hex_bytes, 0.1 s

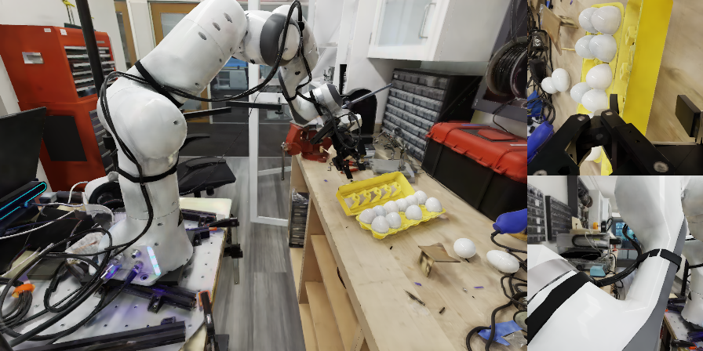R 325 369 794, 24 63 -74, -39 76 52, 58. Camera 467, 1 44 90, 100 -2 0

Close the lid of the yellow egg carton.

80081381783481184F577
